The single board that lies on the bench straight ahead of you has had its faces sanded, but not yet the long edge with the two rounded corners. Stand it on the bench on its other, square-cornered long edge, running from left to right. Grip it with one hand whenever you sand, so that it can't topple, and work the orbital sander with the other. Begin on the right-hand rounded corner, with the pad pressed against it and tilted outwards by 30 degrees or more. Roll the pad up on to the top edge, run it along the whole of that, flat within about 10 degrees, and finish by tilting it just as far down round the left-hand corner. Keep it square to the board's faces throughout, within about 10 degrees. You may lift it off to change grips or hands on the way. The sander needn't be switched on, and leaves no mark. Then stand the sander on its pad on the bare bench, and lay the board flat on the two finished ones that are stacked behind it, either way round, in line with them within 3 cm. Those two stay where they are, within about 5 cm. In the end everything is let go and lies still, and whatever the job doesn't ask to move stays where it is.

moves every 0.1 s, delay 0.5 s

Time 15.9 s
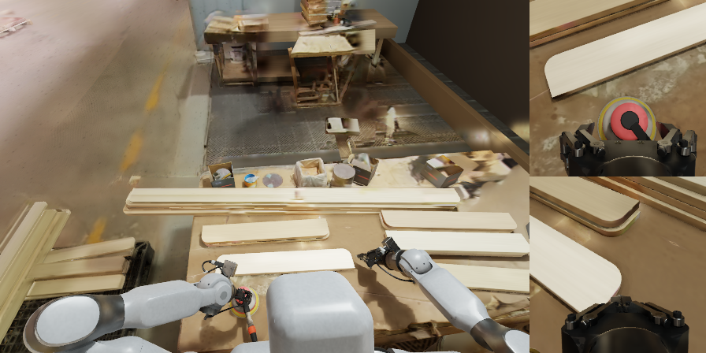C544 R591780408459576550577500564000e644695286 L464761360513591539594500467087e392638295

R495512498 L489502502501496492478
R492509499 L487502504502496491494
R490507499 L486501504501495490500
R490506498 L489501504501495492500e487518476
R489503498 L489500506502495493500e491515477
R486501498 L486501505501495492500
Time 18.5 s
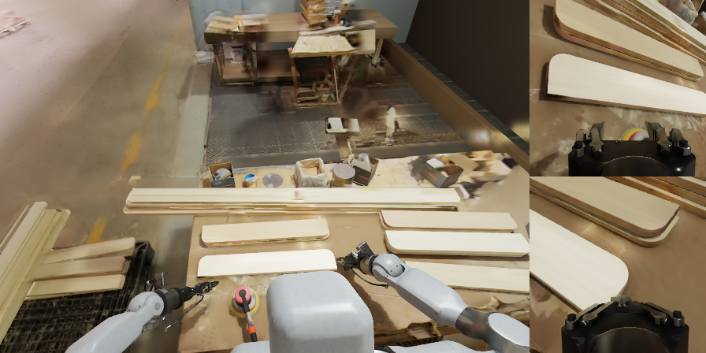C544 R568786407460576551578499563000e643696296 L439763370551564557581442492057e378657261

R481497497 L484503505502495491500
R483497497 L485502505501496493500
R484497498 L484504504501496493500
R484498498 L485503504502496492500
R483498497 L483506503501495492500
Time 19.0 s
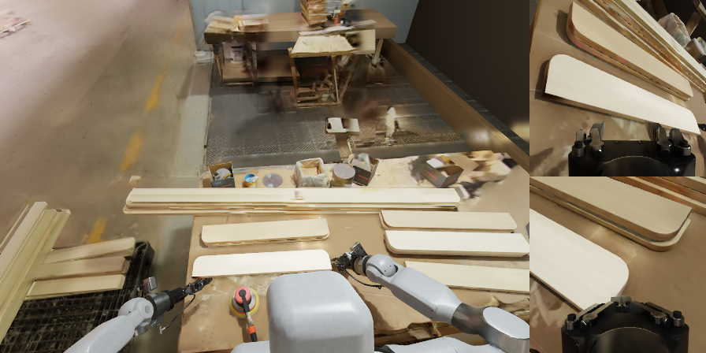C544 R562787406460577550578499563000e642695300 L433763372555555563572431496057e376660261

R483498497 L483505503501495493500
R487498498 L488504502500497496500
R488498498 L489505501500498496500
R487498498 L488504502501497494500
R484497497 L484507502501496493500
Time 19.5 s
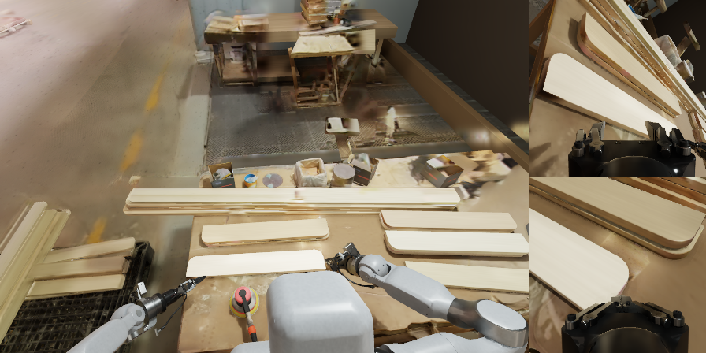C544 R556787406460577550578499563000e642695305 L426764375558544568561421499057e374665262

R484497497 L484507502501496493500
R486497498 L486507501501496494500
R488498498e496495510 L487507501501497495500
R490498499e497494509 L486508501501497494500
R491498499 L484508502501496494500
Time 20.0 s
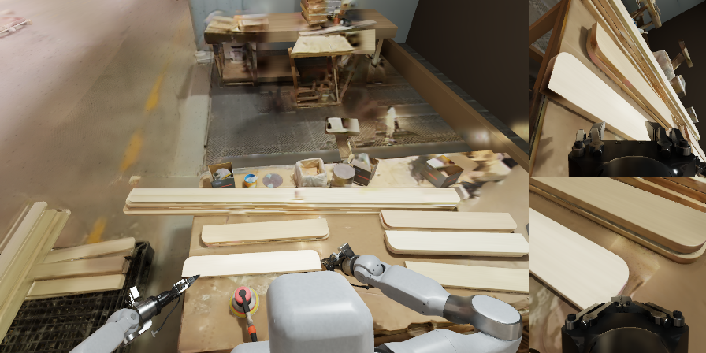C544 R551787406460577550578499563000e641694308 L421765376559537572552415501057e372669263

R491497499 L484509501500496494500
R490497498 L485507501500497494500
R492498498 L489506500500498496500
R494498498 L488506501501498496500
R495498499 L487507501501497495500
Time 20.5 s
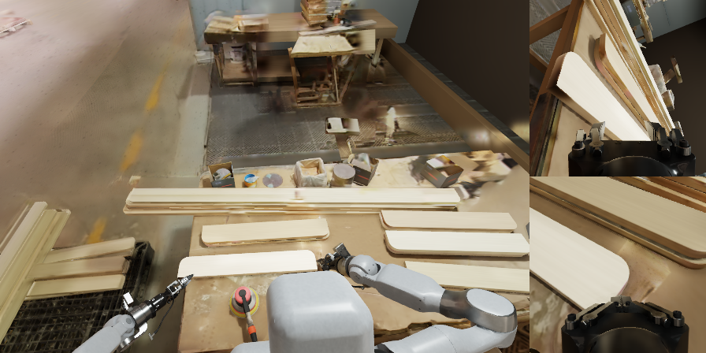C544 R547787406460577550578499563000e639693312 L414768378559528576542409501057e370676264

R496498499 L485509501501496495500
R496498499 L485508500501497495500
R497498499e498494503 L485509500500497494500
R498499499e498494504 L486507501500497495500
L487507501501497496500
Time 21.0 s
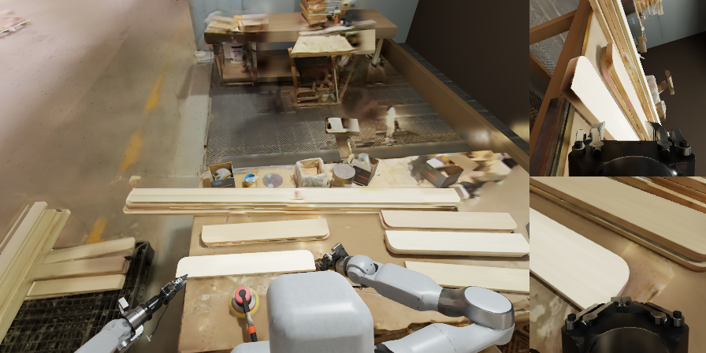C544 R545787406460576550578499563000e639693313 L410770379558523578534406502057e369681265

L486507501501497495500
L486509500500497494500
L485508501501497494500
L484508501501497495500
L486508500500497496500
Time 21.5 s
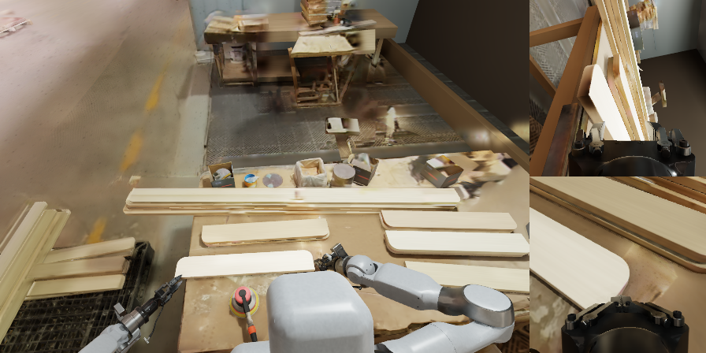C544 R544786405459576550577500564000e638692314 L402773380555515582524403502057e368688267

L487508501501497496500
L488509501501497495500
Re498494503 L487510501501497494500
Re498494504 L486510502501497494500
L486510502501497495500
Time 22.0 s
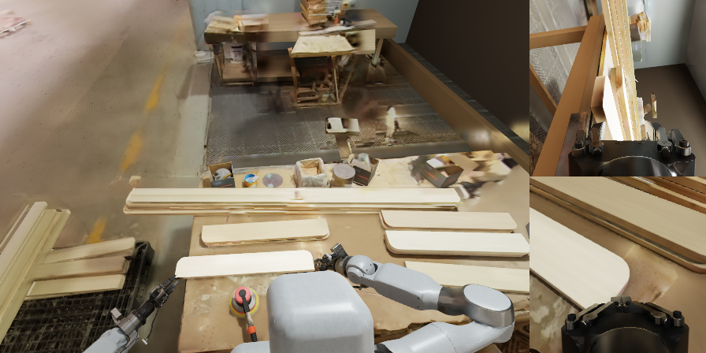C544 R544786405459576550577500564000e638691314 L397776381553509584514401502057e368695268

L490507501500498497500
L496507504500498499493
L502508506500499499493
L504509507500500499495
L502507507
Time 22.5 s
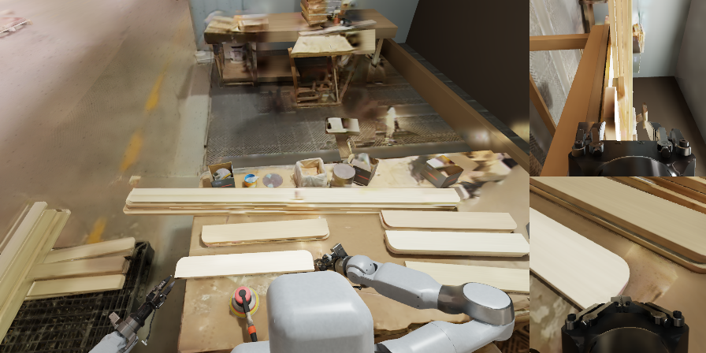C544 R544786405459576550577500564000e638690315 L391780382549502587503400500057e368704269

L502506507
L502504505
Re498495503 L502501505
Re498494504 L502500506
L503499507e501506497
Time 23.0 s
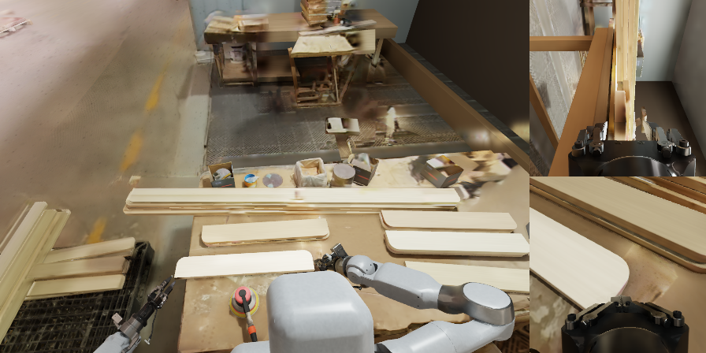C544 R544786405459576550577500564000e638690315 L391784385548501588500400501051e368710270

L503499506
L503500504
L503501503
L503501504
L503500504
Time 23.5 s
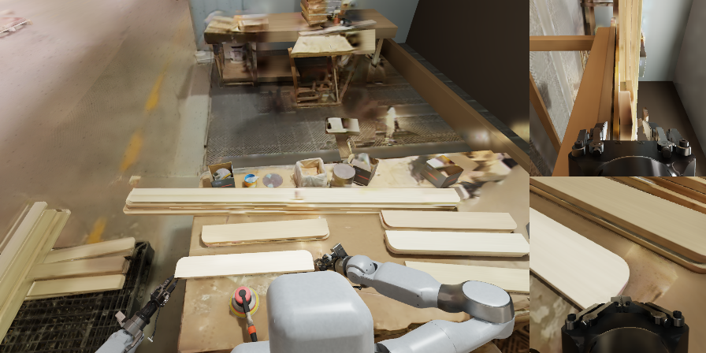C544 R544786405459576550577500564000e638688316 L392786387548501588501400501051e369712270

L503499505
L502499505
L502498505
L502499504
Re498494503 L503499505
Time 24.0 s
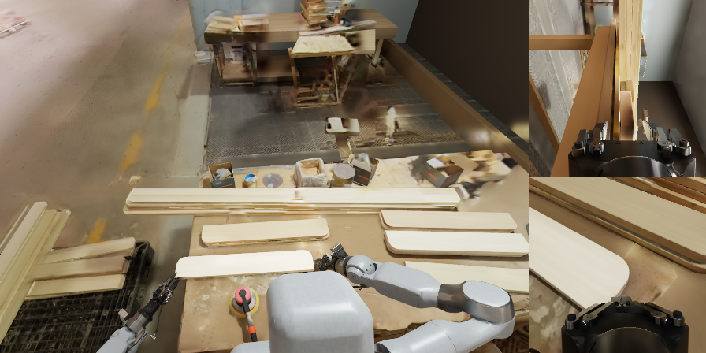C544 R544786405459576550577500564000e638688316 L394786389548501588501400501051e369714270

Re498494504 L503499505
L502498505
L501498503
L500498501
hold
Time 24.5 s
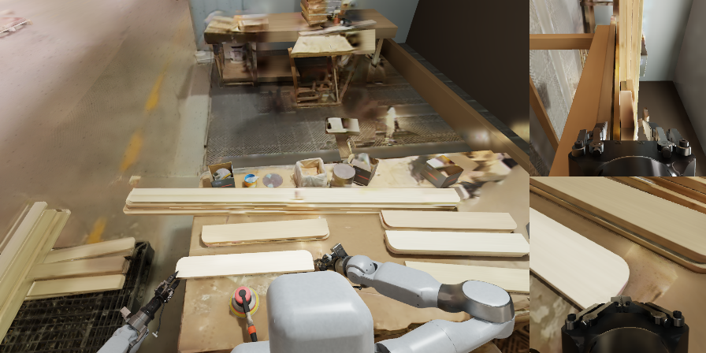C544 R544786405459576550577500564000e638688316 L396786391548501588501400501051e370715270

hold
hold
hold
R501494500 L498500501500499500489
R502488500 L498500501500499500489
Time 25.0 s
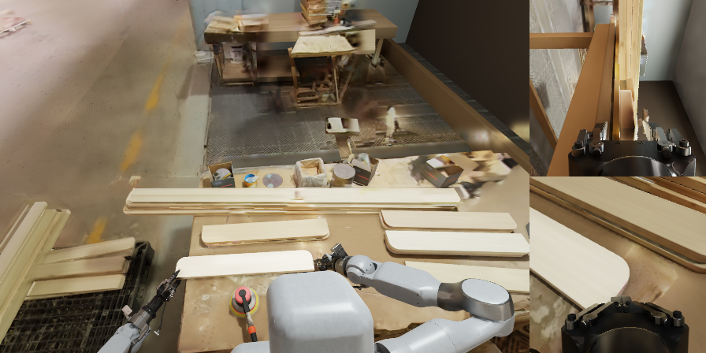C544 R544786405459576550577500564000e637687316 L397786392548501588500400501051e370716271

R502485499500499500500 L499500500500499500460
R501486498 L500501500500499500460
R501488498 L500502499500500500470
R500490498 L500501499500500500482
R499490496500498500500 L501495500500500501482
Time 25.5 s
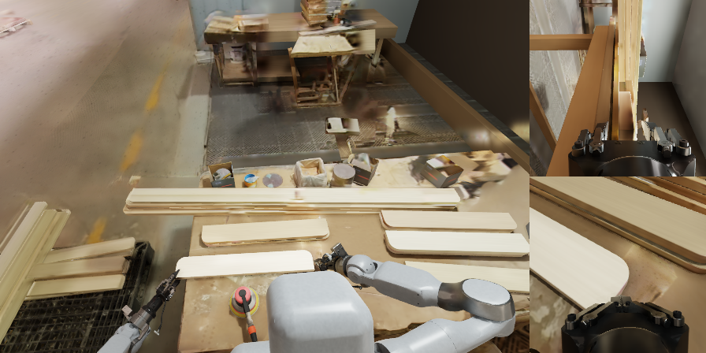C544 R544785405459576550577500564000e637686316 L396786393547500588500400500045e370716271

R499489493 L503489500500500502482
R499490495 L503487500500501502490
R497492493501498501500e502495493 L505487500501501502490
R497492491501497501500e502495492 L507486501503500503490
R498493489500497500500 L509485501504500503490
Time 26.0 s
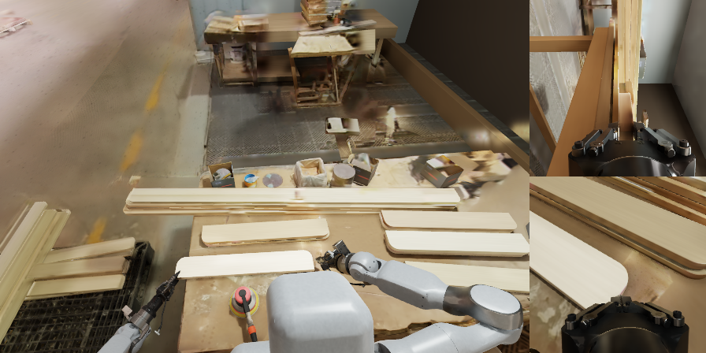C544 R545779404458577549576500565000e639686311 L396786393547501589501400500019e370715270

R497492488500497500500 L508485501504501502490
R496492488500497500500 L507484501504501502490
R496493488500497501500 L508483501504501503490
R497495493 L506488501503500502490
R498496493500498500500 L507489500503500501490
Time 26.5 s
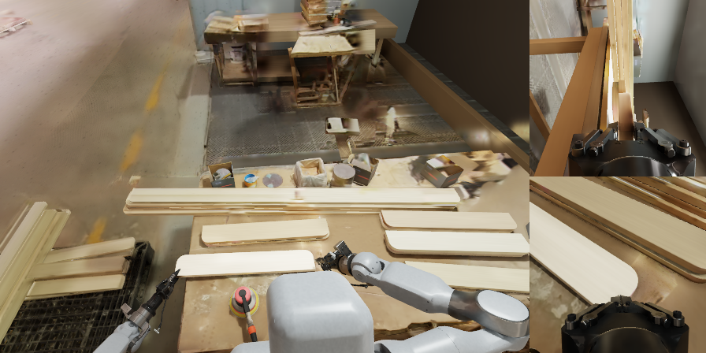C544 R543775400456576548573500568000e640685307 L398780393546501589505400498019e369710270

R497495490500497500500 L509488500504501502490
R496493488501497501500 L510485501505501502490
R495493488501497501500 L510485501506501502490
R495493488500497500500e502500492 L510485501506501502490
R495493488500497500500e502500493 L510485501505501502490
